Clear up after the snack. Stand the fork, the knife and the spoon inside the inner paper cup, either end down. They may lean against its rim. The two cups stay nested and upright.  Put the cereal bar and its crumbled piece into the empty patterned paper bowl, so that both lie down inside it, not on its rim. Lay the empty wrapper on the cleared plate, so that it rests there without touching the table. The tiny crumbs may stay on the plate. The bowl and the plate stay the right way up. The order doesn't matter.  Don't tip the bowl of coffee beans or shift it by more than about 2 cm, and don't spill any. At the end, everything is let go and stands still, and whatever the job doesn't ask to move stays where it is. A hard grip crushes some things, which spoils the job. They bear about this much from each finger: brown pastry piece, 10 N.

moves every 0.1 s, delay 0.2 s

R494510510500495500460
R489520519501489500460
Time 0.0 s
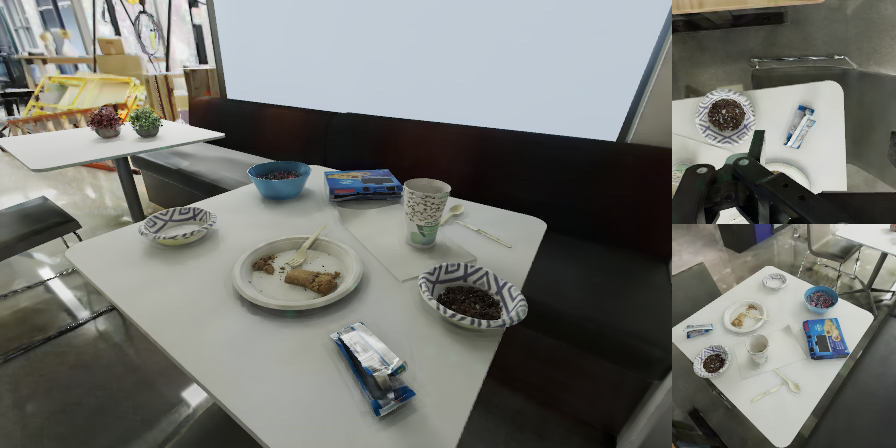C526 R550472310498599485431488428089e664402279

R486525525501486500460
R484531530501484499469
R483533533501483499478
R482534535501482499488
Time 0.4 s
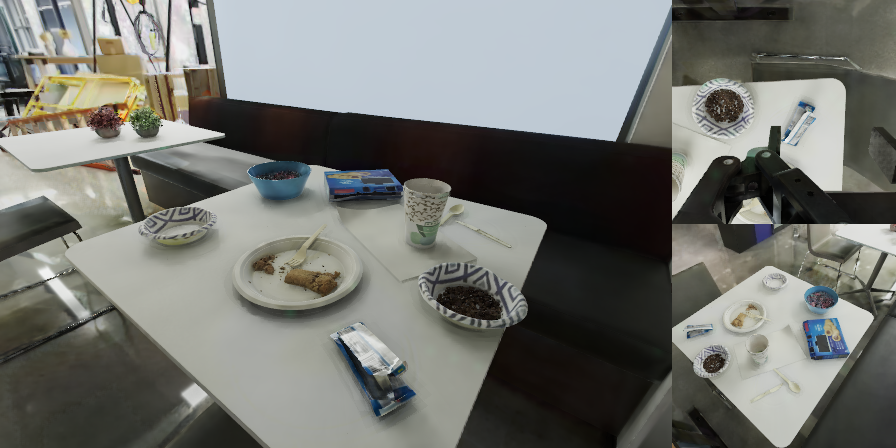C526 R547476314499599486438489422063e660399281

R486525526501486500500
R486525526501486500500
R484525528501484500500
R482527532502482500500
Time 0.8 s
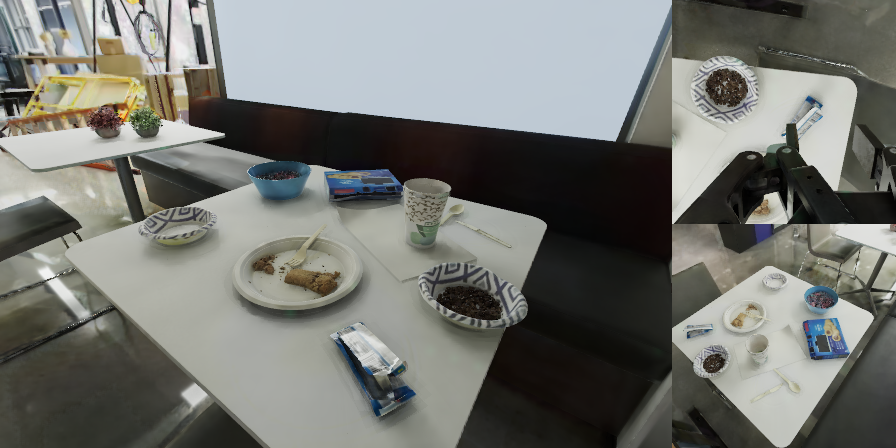C526 R543486322502599487450490414046e651394287

R485521526501486500500
R483522527501485500500
R481523530501484500500
R479526534501482500500
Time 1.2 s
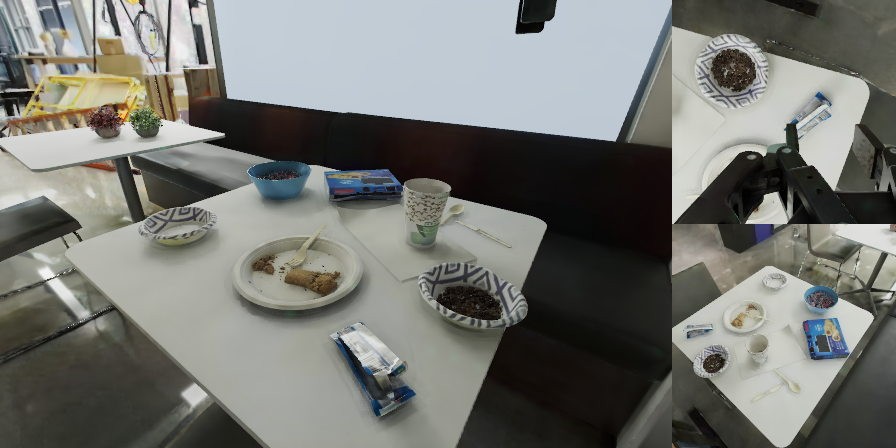C526 R540494329503599489463491407046e643391292

R482520527501486500500
R481522528501486500500
R480524530501484500500
R478527534502482501500
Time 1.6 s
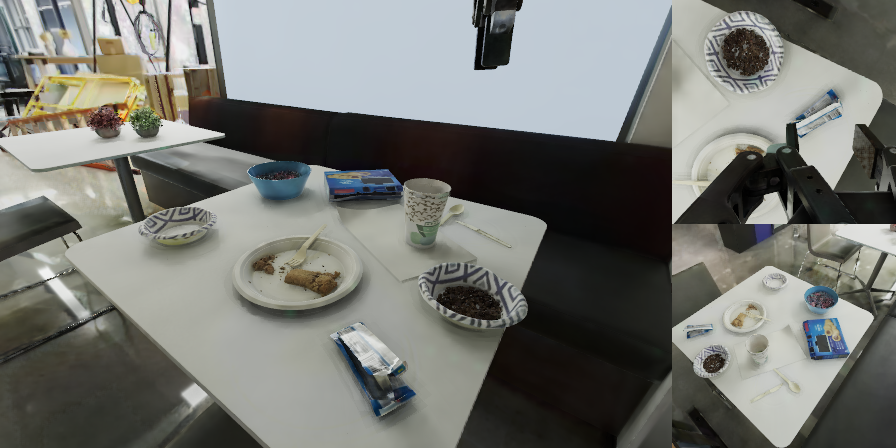C526 R535501336504599490478491403046e633389297

R482521528501486500500
R482523530501486500500
R480524532501484500500
R478528536502482501500
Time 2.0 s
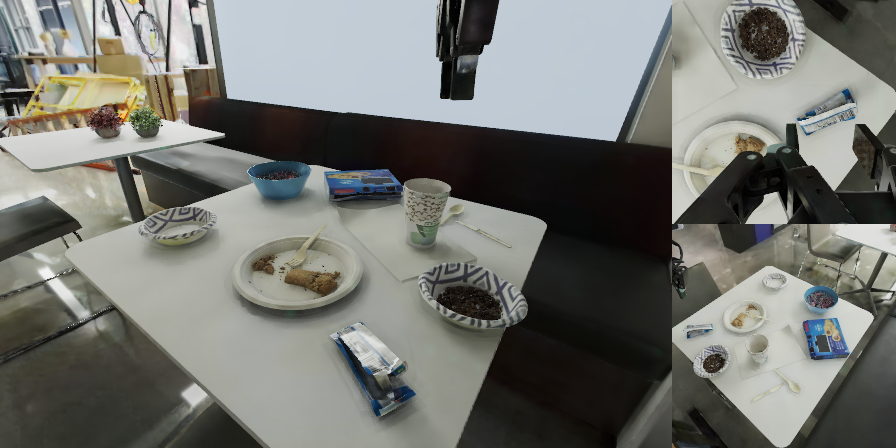C526 R531509343505600492492492401046e624388303

R483522530501486501500
R482524531501486500500
R481525533502484500500
R479528538502482501500
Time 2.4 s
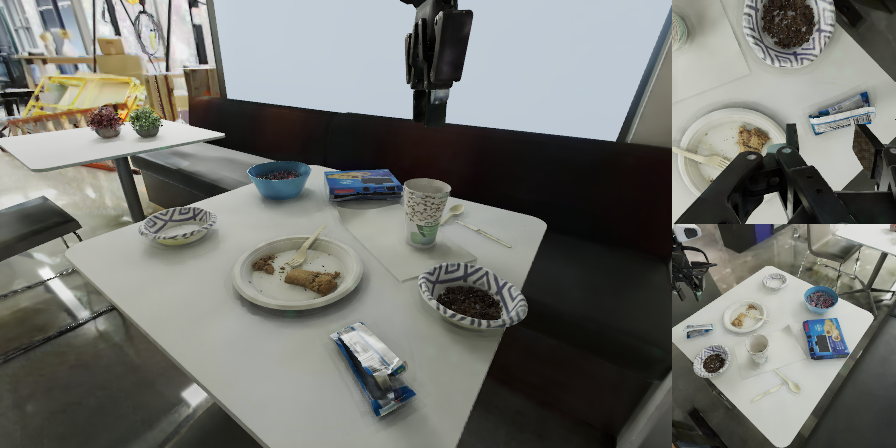C526 R527517350505600493507493401046e614389309

R483522531502486501500
R483524532501486501500
R481526534501484501500
R479529538502482501500
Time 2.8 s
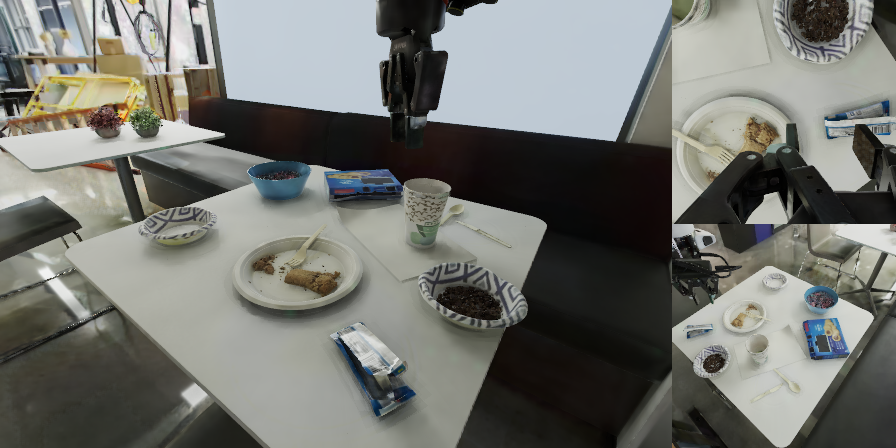C526 R522524358505600495521494403046e605392314

R483523532502486501500
R482525533502486500500
R480526534501484501500
R478529538501482501500
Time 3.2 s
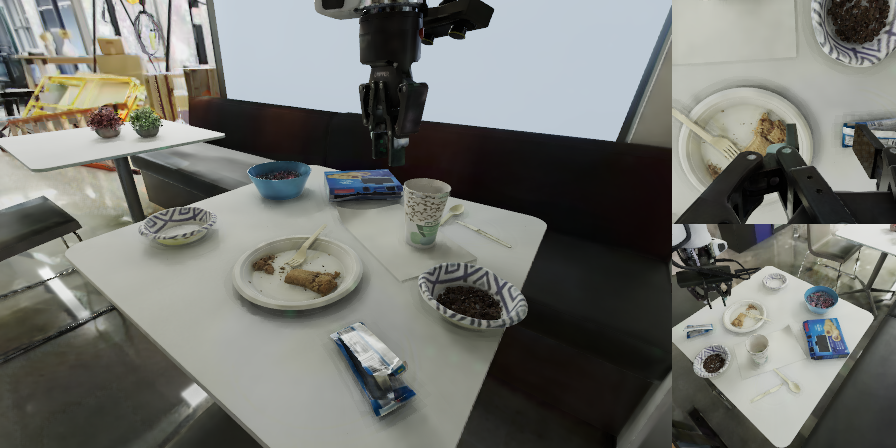C526 R518532365505600496535494407046e597396320

R482523531501486501500
R482525532501486501500
R480527533502484501500
R478530537502482502500
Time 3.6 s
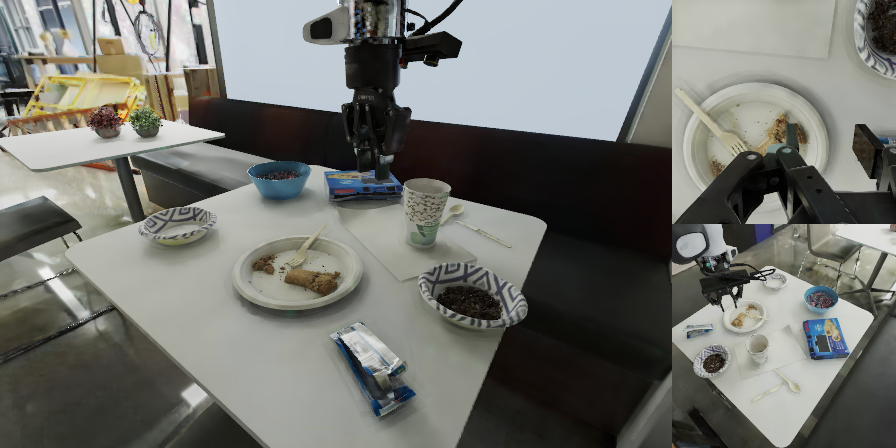C526 R514539373505600497549495413046e589401326

R481524530501486501500
R480526530501486502500
R478527532501484502500
R476530535501482502500
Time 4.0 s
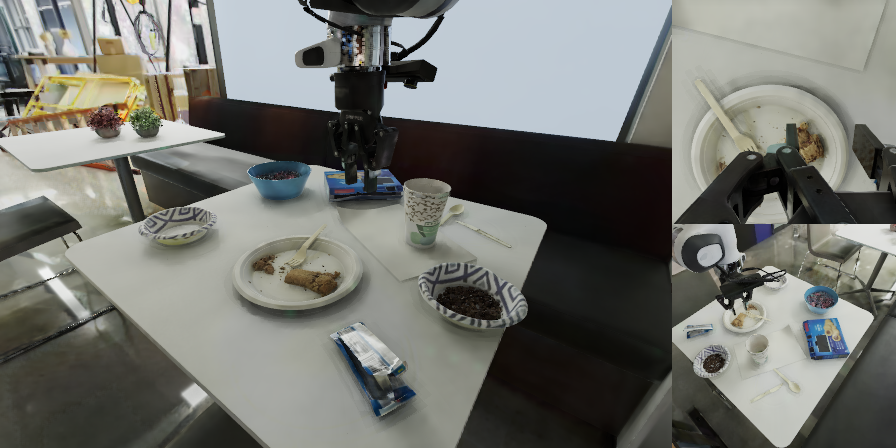C526 R510547380504600498561496421046e583407331

R480524528500486502500
R479526530500485502500
R478527531500484502500
R476528533501483502500
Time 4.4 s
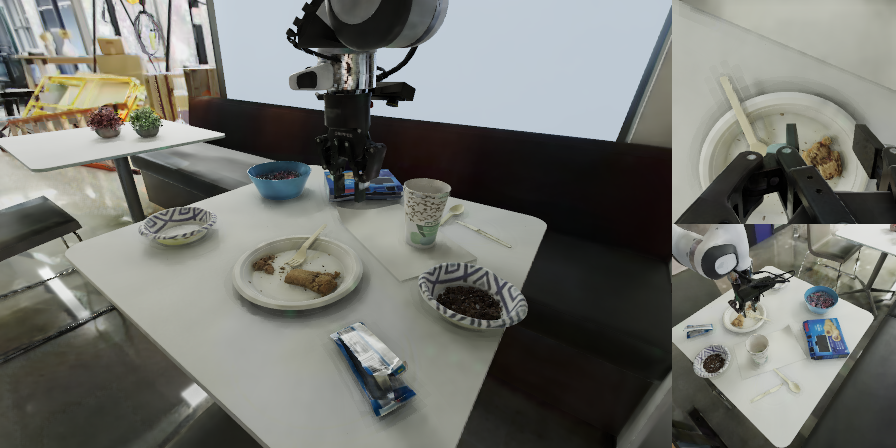C526 R506555388504600499572497430046e578414337

R479524529500486502500
R480523526500487502500
R482520524500488502500
R483517522500489502500
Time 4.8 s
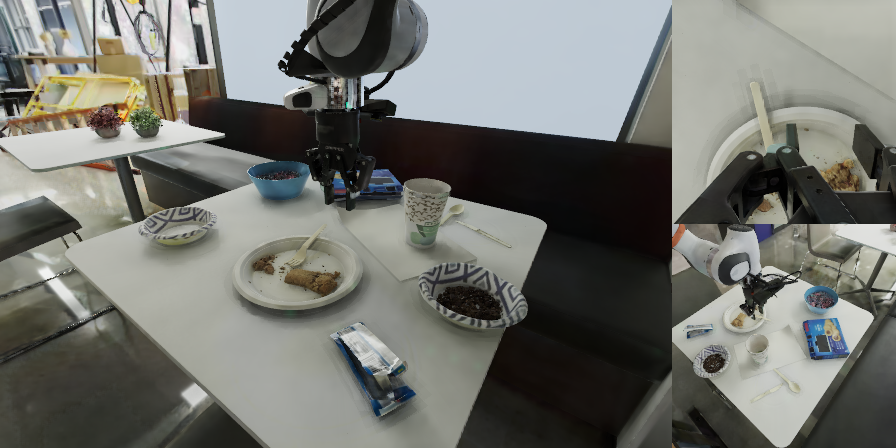C526 R502562395503600500581498441046e574422343

R485514519500491502500
R487512516500492502500
R489510514500494501500
R490508512500494501500
